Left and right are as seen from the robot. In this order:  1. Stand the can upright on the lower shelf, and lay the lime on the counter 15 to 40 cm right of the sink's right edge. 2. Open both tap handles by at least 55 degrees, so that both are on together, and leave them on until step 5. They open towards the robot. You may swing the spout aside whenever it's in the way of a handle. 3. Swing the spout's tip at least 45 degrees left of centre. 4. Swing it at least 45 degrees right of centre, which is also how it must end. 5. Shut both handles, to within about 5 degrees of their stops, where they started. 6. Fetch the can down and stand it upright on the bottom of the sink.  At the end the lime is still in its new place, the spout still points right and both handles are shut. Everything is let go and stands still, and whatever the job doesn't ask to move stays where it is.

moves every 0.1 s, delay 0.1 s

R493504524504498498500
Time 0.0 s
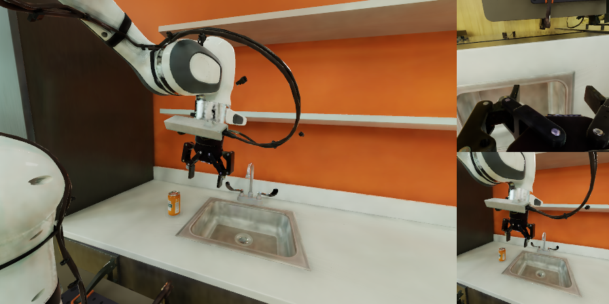C508 R487540353492599510407489536087e418444259

R486508548508497496500
R477514568511495493500
R470519577512495492500
R465524576512496491500
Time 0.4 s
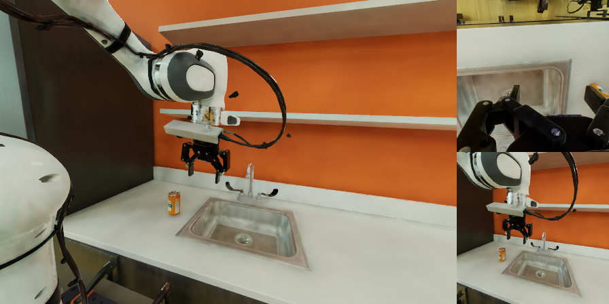C508 R483542369497598519405492530087e421442263

R462527573512497492500
R458531567512498493500
R454534562512498493500
R451538557512497494500
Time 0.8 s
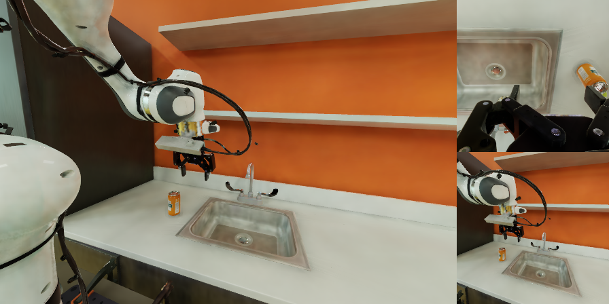C508 R471550390505595531403497524087e425438274

R448541553512497495500
R446545549513496496500
R445547546514495497500
R444549543514495497500
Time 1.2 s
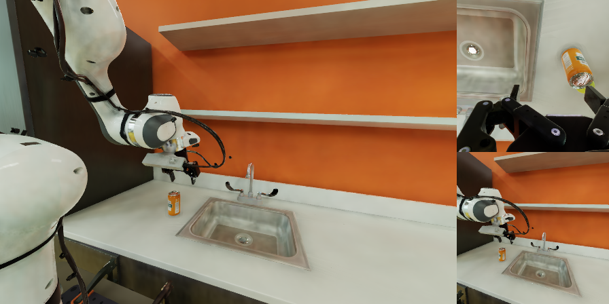C508 R455561406508589544402500518087e428436292

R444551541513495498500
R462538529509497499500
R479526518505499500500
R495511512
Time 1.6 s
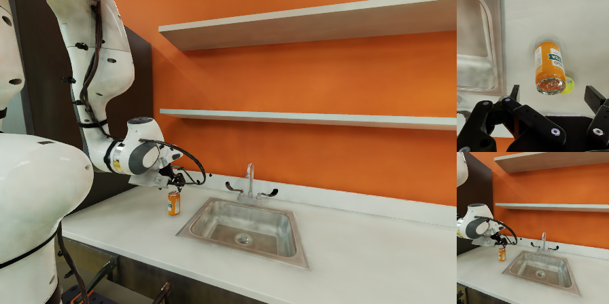C508 R442573413507585553401500513087e428437311

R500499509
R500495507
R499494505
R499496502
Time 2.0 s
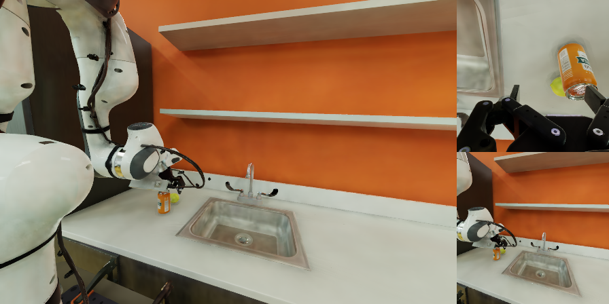C508 R442574416507584554401500514087e428438317

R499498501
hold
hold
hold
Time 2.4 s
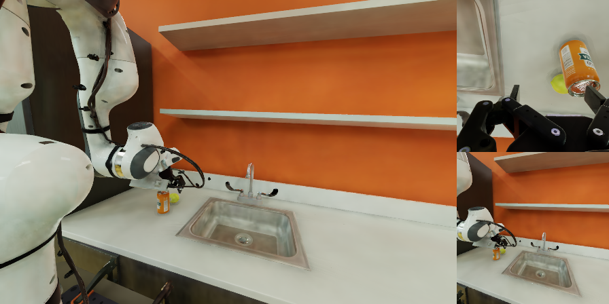C508 R442574416507583555401499514087e428438317

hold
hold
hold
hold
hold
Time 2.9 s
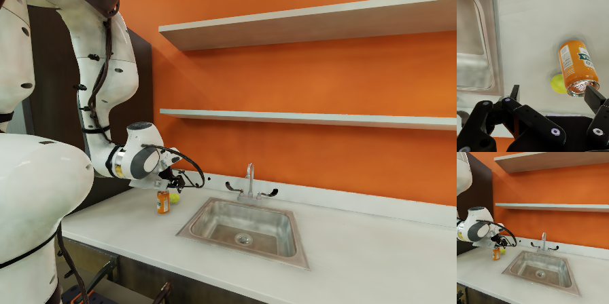C508 R441574416507583555401499514087e427438317

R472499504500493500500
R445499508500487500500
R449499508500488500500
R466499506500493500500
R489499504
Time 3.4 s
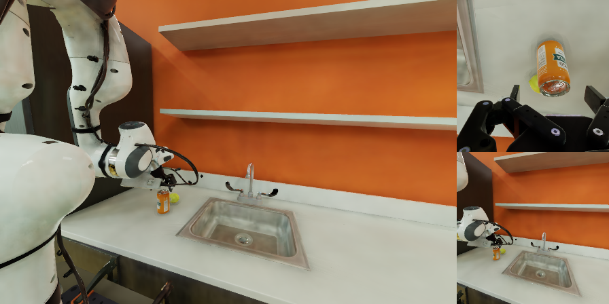C508 R427574418501583555400499503087e426438318

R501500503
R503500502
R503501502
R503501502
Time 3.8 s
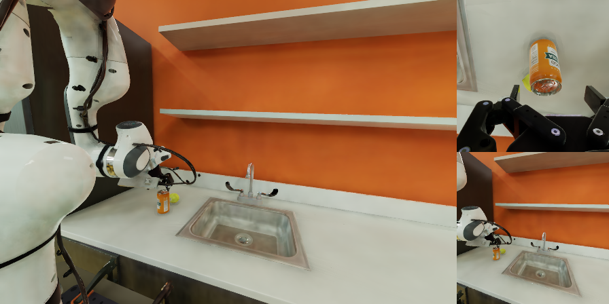C508 R427573418501583556400499503087e425438318

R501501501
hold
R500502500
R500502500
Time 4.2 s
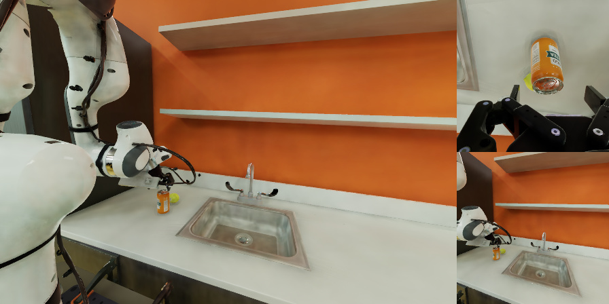C508 R427573419501583556400499503087e425438318

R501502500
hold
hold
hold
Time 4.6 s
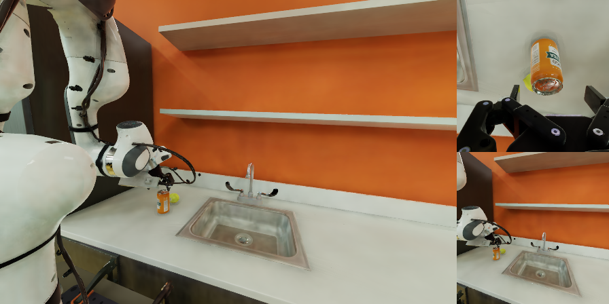C508 R427574419501584555400500503087e425439319

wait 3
R501515510
R501531519
R501545529
R501555536
R501545530
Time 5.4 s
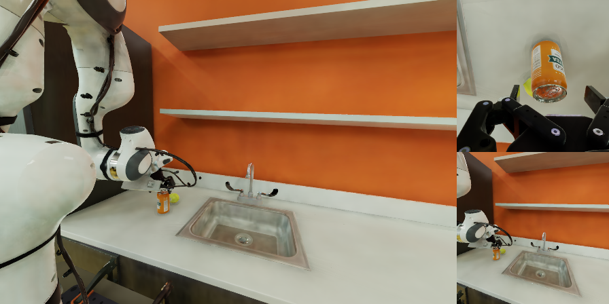C508 R428582423502584554400501502087e425443328

R500531522
R499516514
R498504509503500502500
R497498505503500502500
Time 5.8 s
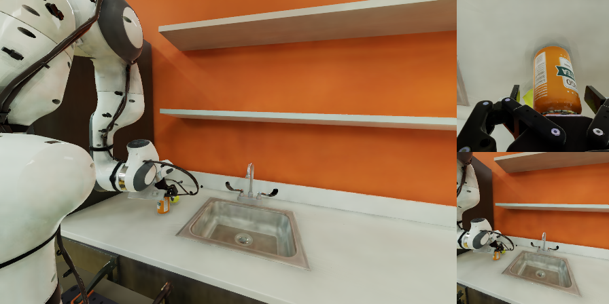C508 R429591428503585553400502502087e424449340

R497496503502501502500
R497497502502501503492
R497497501502501503492
R498498500502501502488
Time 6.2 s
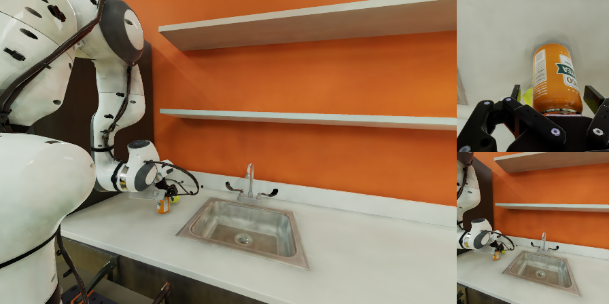C508 R428590429502584554400501502079e424449341

R499498499501501501495
R498500498501500501460
R497500497500500501460
R498500497500500501460
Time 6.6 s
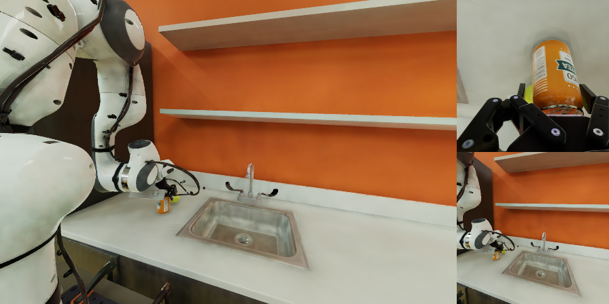C508 R428590430501584555400500503067e425449341

R499499497500500500460
R500499498500500500460
R500499498500500500460
R500499498500500500460
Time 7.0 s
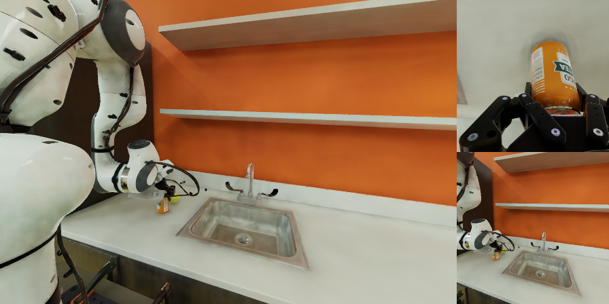C508 R428590429501583555400500503058e425449340

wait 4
R500477499
R500456499
R502432501
R504413502
R508401501500501499490
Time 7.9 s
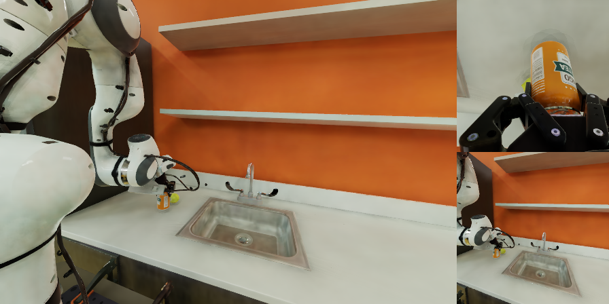C508 R428579431501584555400499503058e425444330

R511396499500502499490
R513396498
R514398499500502499490
R512399502
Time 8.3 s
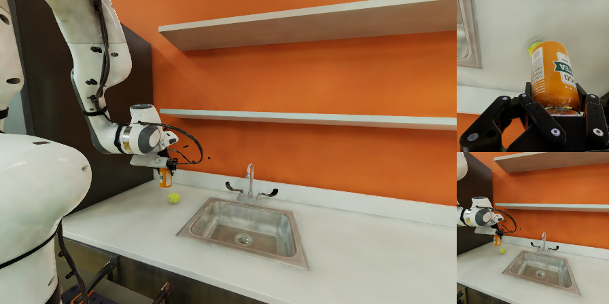C508 R431555431502584555400499505058e425436308

R511400504500502500490
R511401506
R512402507500502500490
R511402509500502501490
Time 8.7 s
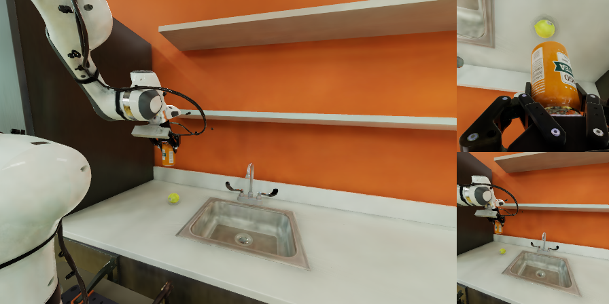C508 R435524432505583555400501508058e424435287

R511402510500502501490
R511402511
R511403511500502501490
R511403512
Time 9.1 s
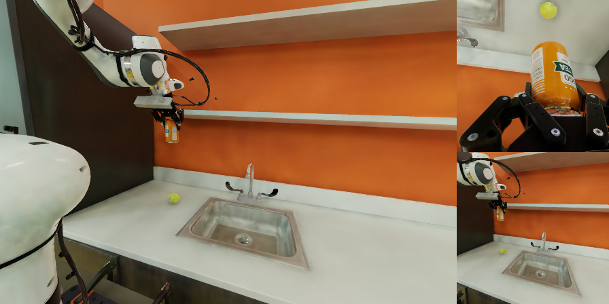C508 R438497433507583555401501511058e423436280

R511403512499502501490
R511403513
R511403514499502501490
R512405520
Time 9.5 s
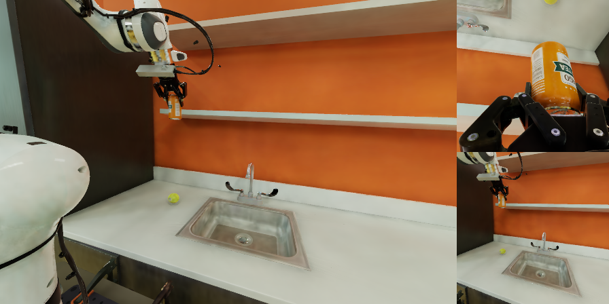C508 R441470434508583555401501513058e423436281

R514407525499502502490
R520422545499502501490
R525436563499502501490
R529466582498502501490
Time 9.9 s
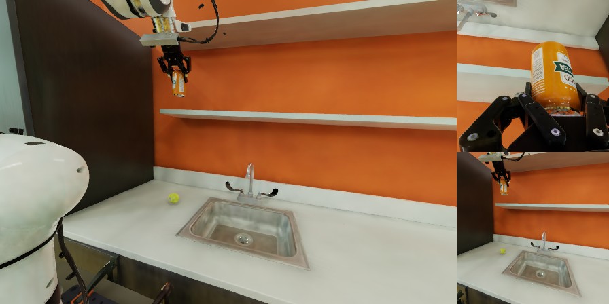C508 R447446439510582556401500516058e425436293

R531490595498502501490
R529512599497501501490
R526522599496500501490
R517530583495499502490
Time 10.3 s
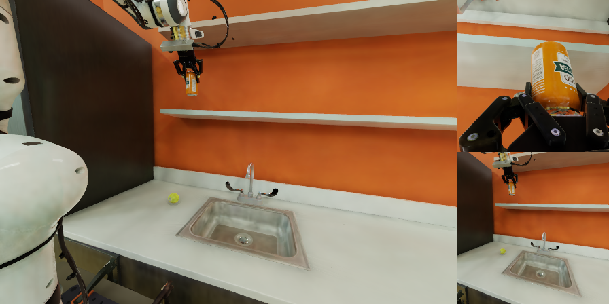C508 R457448462512584553402501521058e429439317

R509534568495498502490
R500526545497497502490
R495515526499496502490
R491504512500496502490
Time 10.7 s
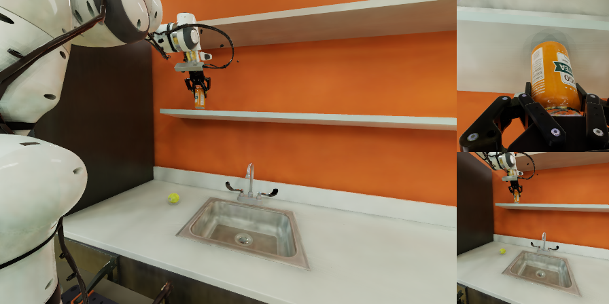C508 R462461478512587548402501522058e432446335

R490498505501496502490
R490497503501496501490
R491499503501496501490
R491501503501496501490
R491502503501496501490
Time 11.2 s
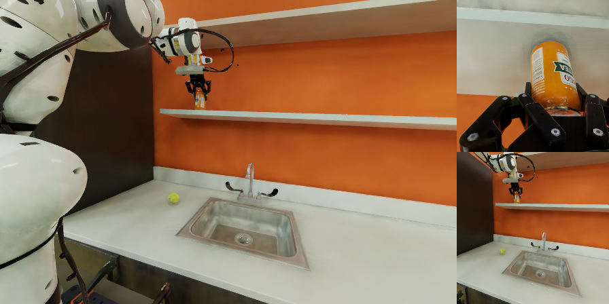C508 R462462478512587548402501522058e432447337

R491502503501496501490
R491502503502496501490
R491502503501496501490
R491502502501496501490
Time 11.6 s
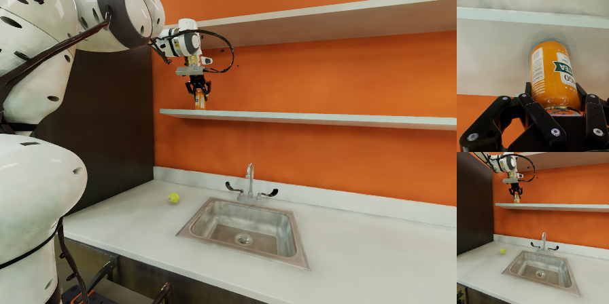C508 R462462479512587549402501522058e432447337

R490502501501496501490
R490502501501496501490
R490502500500496501490
R491502499500497501490
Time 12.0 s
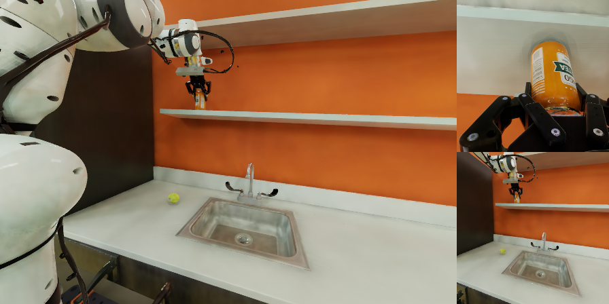C508 R461462479511586549402500521058e432447336

R493502499
R494502499
R496502499
R498502500
